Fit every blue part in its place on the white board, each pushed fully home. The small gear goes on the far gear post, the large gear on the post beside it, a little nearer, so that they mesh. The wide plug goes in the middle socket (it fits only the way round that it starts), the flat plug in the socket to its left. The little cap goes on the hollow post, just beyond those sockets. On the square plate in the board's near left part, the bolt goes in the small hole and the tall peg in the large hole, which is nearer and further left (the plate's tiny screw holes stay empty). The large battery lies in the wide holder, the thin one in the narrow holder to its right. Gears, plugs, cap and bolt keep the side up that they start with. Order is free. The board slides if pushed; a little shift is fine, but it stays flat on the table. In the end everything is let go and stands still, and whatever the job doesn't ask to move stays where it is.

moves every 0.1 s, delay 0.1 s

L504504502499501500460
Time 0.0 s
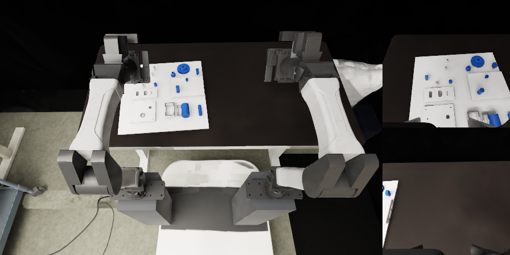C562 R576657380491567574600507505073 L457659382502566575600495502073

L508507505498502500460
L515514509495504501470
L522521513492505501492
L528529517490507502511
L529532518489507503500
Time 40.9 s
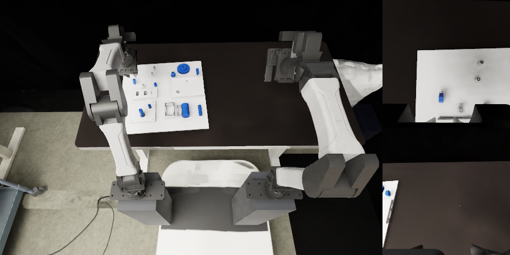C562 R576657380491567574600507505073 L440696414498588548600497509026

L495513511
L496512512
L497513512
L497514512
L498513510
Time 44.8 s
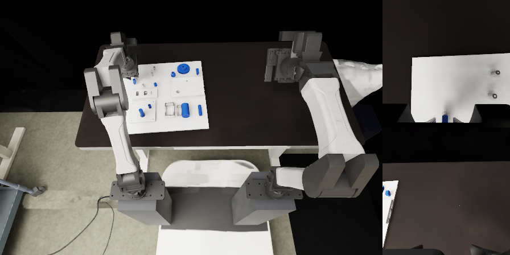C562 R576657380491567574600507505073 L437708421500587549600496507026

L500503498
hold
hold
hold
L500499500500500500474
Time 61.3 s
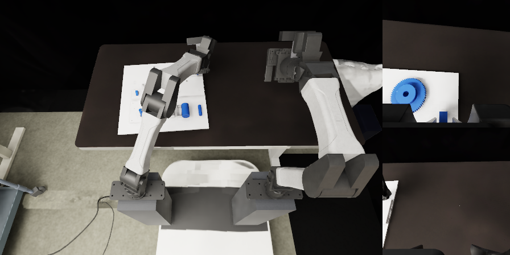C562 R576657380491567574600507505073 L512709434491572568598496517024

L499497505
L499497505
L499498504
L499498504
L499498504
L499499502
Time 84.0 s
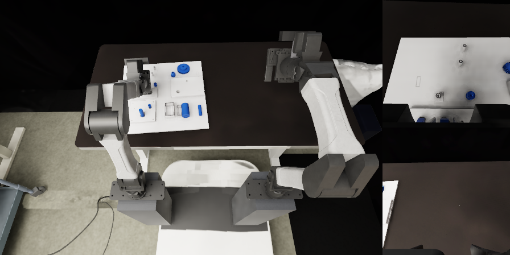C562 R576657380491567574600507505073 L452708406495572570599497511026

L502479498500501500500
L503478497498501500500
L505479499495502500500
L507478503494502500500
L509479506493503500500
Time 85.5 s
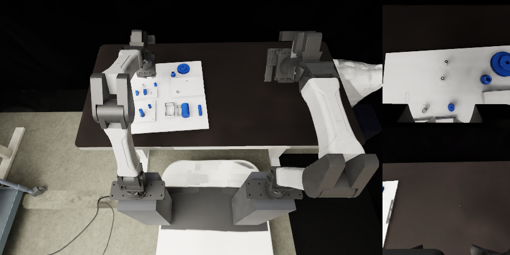C562 R576657380491567574600507505073 L459696413501585553600496504026

L509517498491505501500
L508516501493504500500
L508514501494504500500
L507514502495504500500
L507514502495504500500
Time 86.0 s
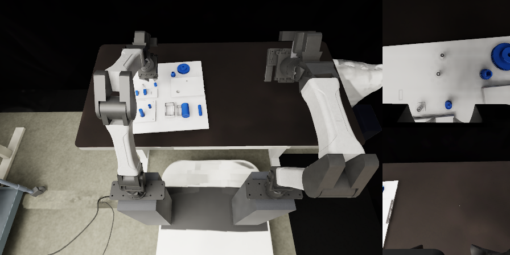C562 R576657380491567574600507505073 L461700412502588548600496503026

L506512502496503500500
L506509501496503501500
L506506501497503501500
L505506501497503501500
L505506501497503501500
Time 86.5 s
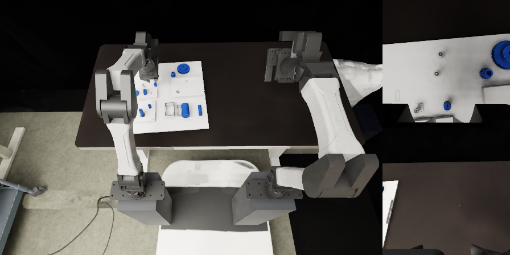C562 R576657380491567574600507505073 L461701412503588546600496502026

L504507501497503501500
L503506501498502501500
L502504499
L501502499
hold
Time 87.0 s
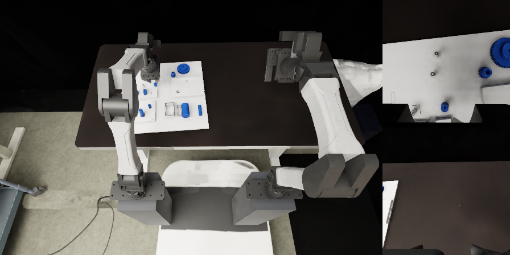C562 R576657380491567574600507505073 L462703412503590544600497500026

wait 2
L499503502
L499506504
L499510505
L499512507
L499509508
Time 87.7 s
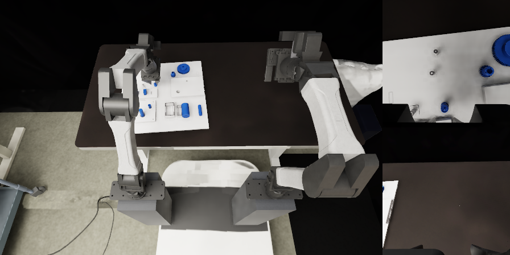C562 R576657380491567574600507505073 L462706412503590542600497500026

L499507508
L498507508
L498507508
L498506507
L498506506
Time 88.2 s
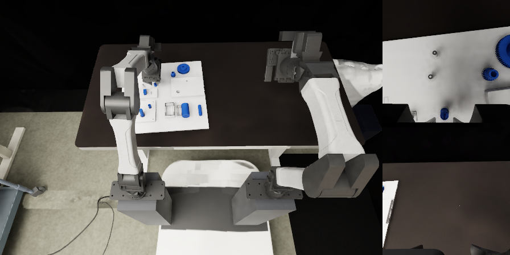C562 R576657380491567574600507505073 L462709414503590543600497499026

L498506505
L498504505
L498503504
L498502503
L498502503
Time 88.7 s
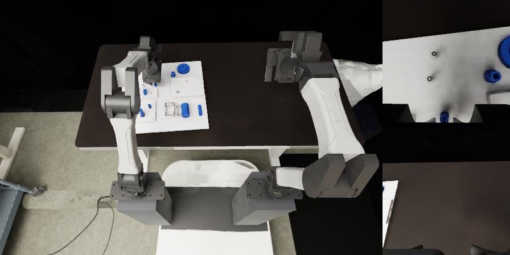C562 R576657380491567574600507505073 L462710414503590543600497499026

L498502503
L497502503
L498502502
L499502500
L499503499
L499503498
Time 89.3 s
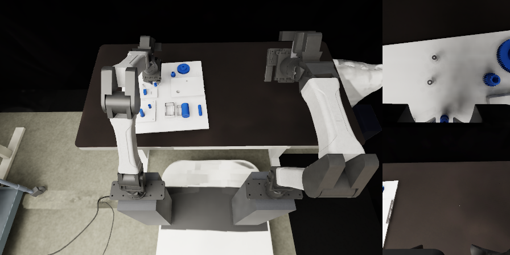C562 R576657380491567574600507505073 L462710416503589545600497499026

L499503497
L500503497
L500503497
L500502498
L500501498
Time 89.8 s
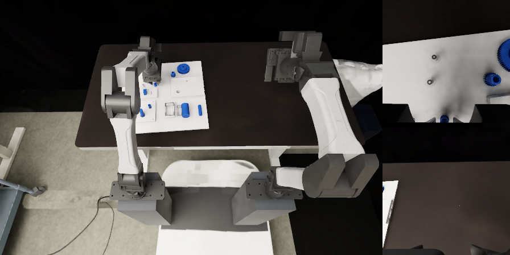C562 R576657380491567574600507505073 L462710415503589545600497499026

hold
hold
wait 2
L500499500500500499474
L500499500500500499474
L500499500500500500487
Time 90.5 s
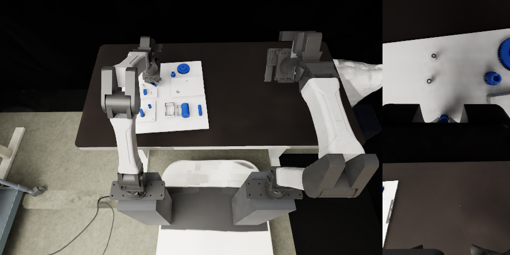C562 R576657380491567574600507505073 L463711415504589545600496499011

L500499500500499500490
L499499500500499500490
L499499500500499500490
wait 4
L500495500
L499491500
L500481500
L500472500
L498463502
L496456504504499500490
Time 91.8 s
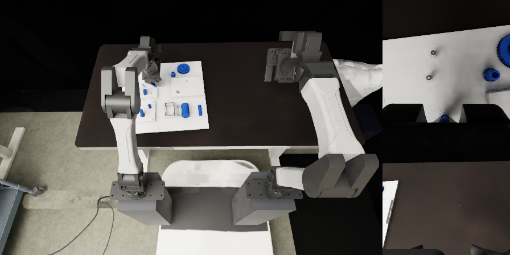C562 R576657380491567574600507505073 L462707414504591542600496499011

L490457503506497500490
L485460501507496500490
L478464500509495500490
L473468500512493500490
L472480499512493500490
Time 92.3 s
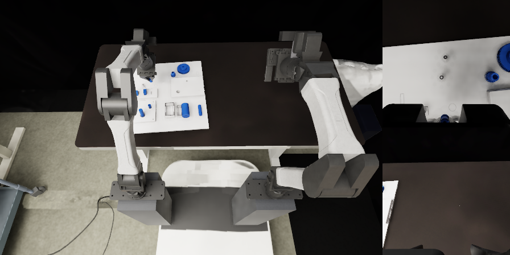C562 R576657380491567574600507505073 L456700414501589545600496504011

L476488501511494500490
L484491507511496500490
L491493509510498500490
L496491510510499500490
L498489510510499500490
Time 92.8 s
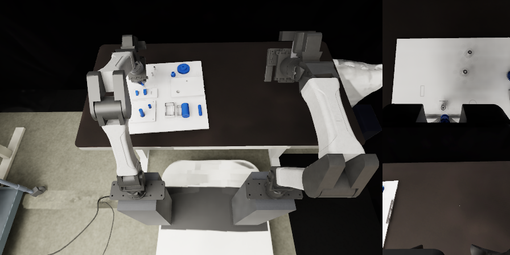C562 R576657380491567574600507505073 L449704411499587548599496510011

L498488510509499500490
L498486510509499500490
L498487509508499500490
L499489508508499500490
L499491507507499500490
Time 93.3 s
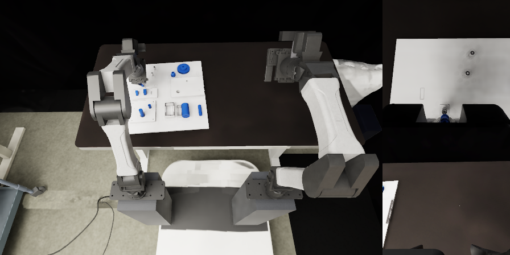C562 R576657380491567574600507505073 L448706412498586551599496511011

L499490507506500500490
L499490507506500500490
L500490506505500500490
L500491505504500500490
L500490505504500500490
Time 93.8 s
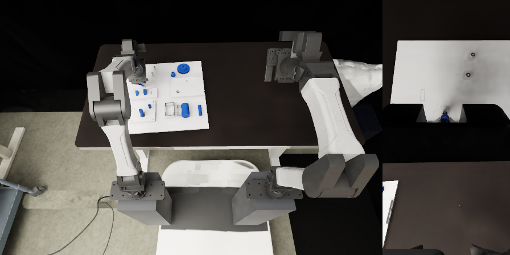C562 R576657380491567574600507505073 L448706413498585552599496511011

L500490504504500500490
L500490504504500500490
L500491503503500500490
L500492503
L501494502
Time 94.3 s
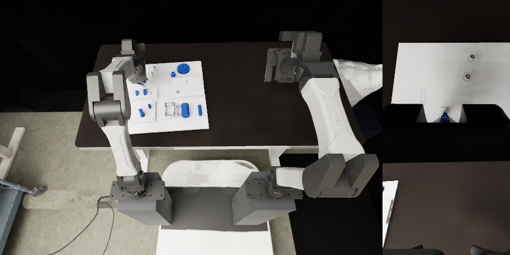C562 R576657380491567574600507505073 L448704414498584555599496511011

L501496501
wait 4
L501502500
L502504500
L502507500499500500490
L501509499498500500490
L500511498
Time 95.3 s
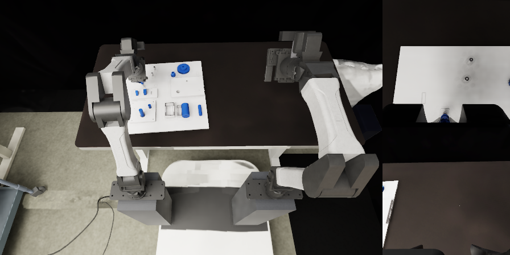C562 R576657380491567574600507505073 L448703414498583555599495511011

L500513498496500500490
L500515497496500500490
L500517497496500500490
L500518497495500500490
L500518497495500500490
L501518497495500500490
L501518497495500500490
L500518497495500500490
L500516497496500500490
L500510498
L500508498
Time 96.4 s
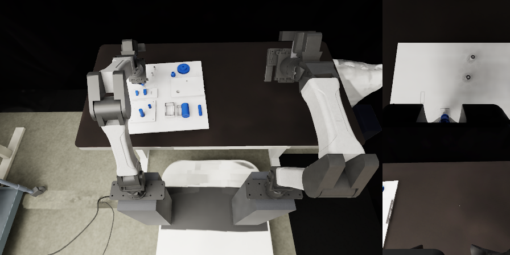C562 R576657380491567574600507505073 L448706414498584554599495511010

L500508498
L500507498
L500507498
L500508499
L501508500
L501507501
L500504500
L500500500
hold
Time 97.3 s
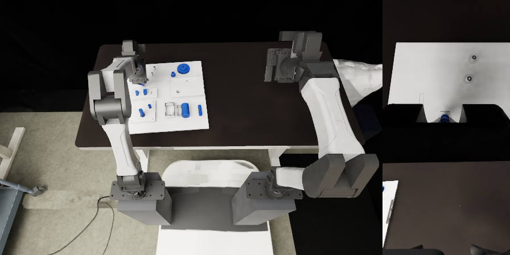C562 R576657380491567574600507505073 L448708414498585553599495511011

hold
hold
L500500501498500500490
L500500501496500500490
L500501500495500500490
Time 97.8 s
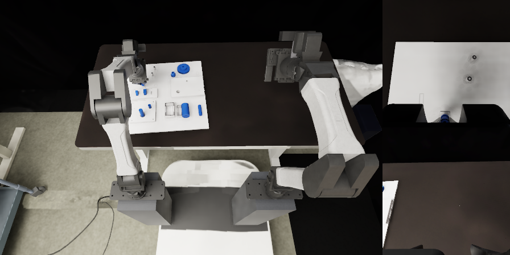C562 R576657380491567574600507505073 L448708415498586550599496511011

L500501500494500500490
L500502500494501500490
L500503499494501499490
L500503499496501500490
L500504499
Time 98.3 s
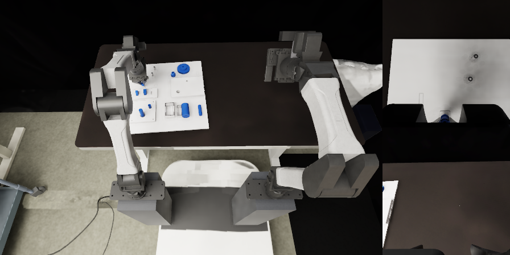C562 R576657380491567574600507505073 L448708415498590544599496512011

L500504499
L500504499
L500503499
L500503499
L500503499
L500503499
L500503499
L500503499
L500498500501500500490
L500493501
L500493501501500500518
L500494501501500500518
L500494501502500500517
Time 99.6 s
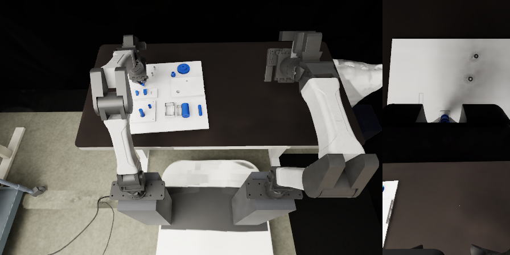C562 R576657380491567574600507505073 L448708414499590544599496512029

L500491502
L500489502
L500489502
L500489502
L500489502
L499484502
L499480501502500500500
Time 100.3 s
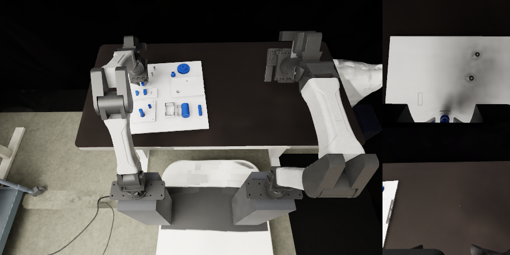C562 R576657380491567574600507505073 L448709414499590543599496512027

L500472498
L502465496500500500500
L511459491499500500500
L520456487498500500500
L530462478496500500500
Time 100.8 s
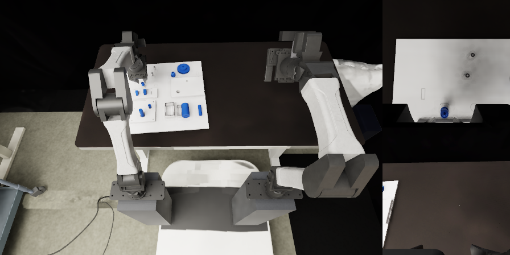C562 R576657380491567574600507505073 L450700413499590543599496511027

L536471473494499500500
L530480473494498500500
L528487472493497500517
L527491471493496500517
L525493472493496501509
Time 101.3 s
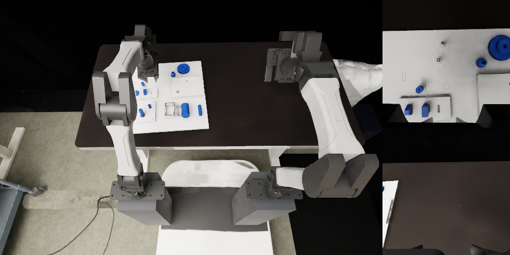C562 R576657380491567574600507505073 L464692405501593537599495510047

L529496469492497501500
L530497467491497501500
L526499468492496501500
L527498467492496501500
L528497467492496501500
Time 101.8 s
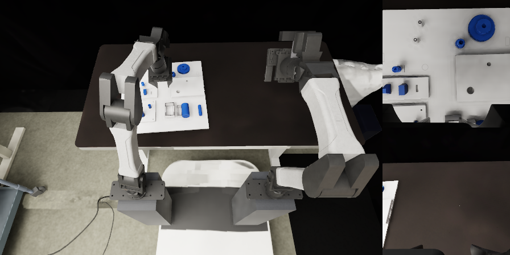C562 R576657380491567574600507505073 L478692394501596528599496510043

L525496471493496501500
L527499470493496501500
L527501470493496501500
L518501476495496501500
L516505479495496501500
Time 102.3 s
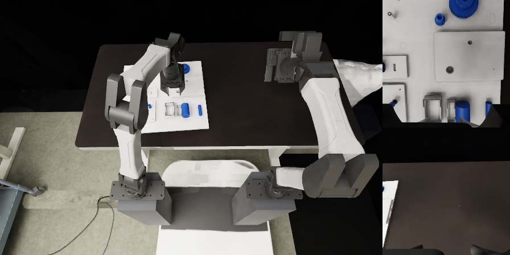C562 R576657380491567574600507505073 L490692385502598521599496510043

L513508482496496501500
L513510483496497501500
L509507487497497501500
L508507491
L507508494
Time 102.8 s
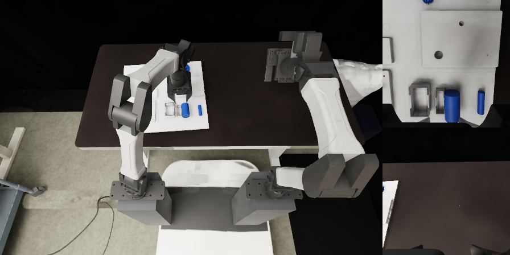C562 R576657380491567574600507505073 L495696380501599517599497513043

L506510494499498501500
L506509495
L506507497
L505508498
L505508498500499501500
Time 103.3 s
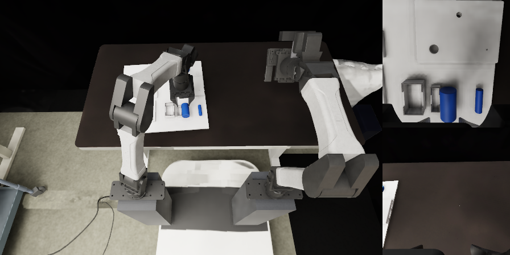C562 R576657380491567574600507505073 L497699378501599515599497514043

L505509498
L503507499
L501507499
L500505500
L500504500
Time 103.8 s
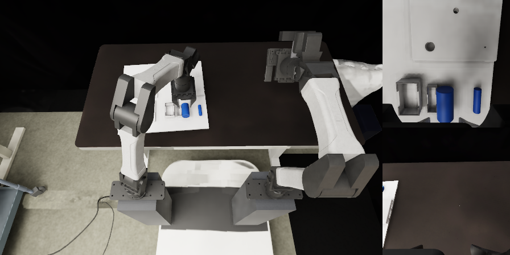C562 R576657380491567574600507505073 L498699377501599516599497514043

L500505500
L500505500
L499504500
L499504499
L499503499
L500503499
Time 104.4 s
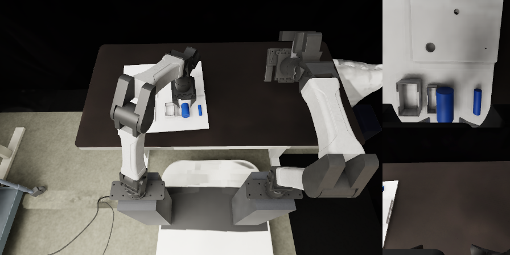C562 R576657380491567574600507505073 L498700377500599516599498514043

L500502500
hold
hold
hold
hold
hold
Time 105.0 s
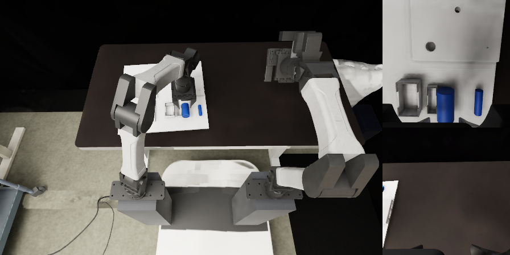C562 R576657380491567574600507505073 L498701377500599516599498514043

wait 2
L500503501
L500507502499499500500
L500512502
L500514502
L499512502
L499510502
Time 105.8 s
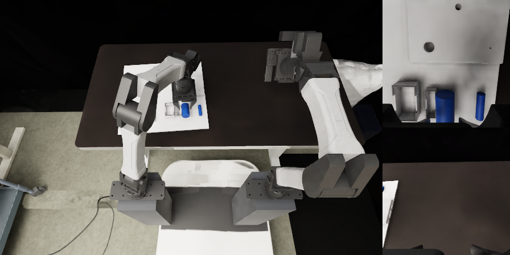C562 R576657380491567574600507505073 L498704377499599514599499514043

L499510503
L500510503500498499500
L500509502
L500508501
L500508501
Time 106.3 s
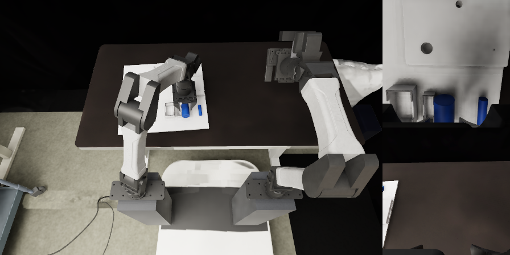C562 R576657380491567574600507505073 L498707378499599514599499515043

L499506501
L499505501
L499503500
L499502500
L499502499
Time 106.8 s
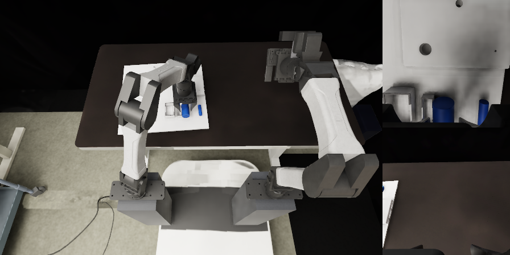C562 R576657380491567574600507505073 L499708378499599515599498515043

L499502499
hold
hold
hold
hold
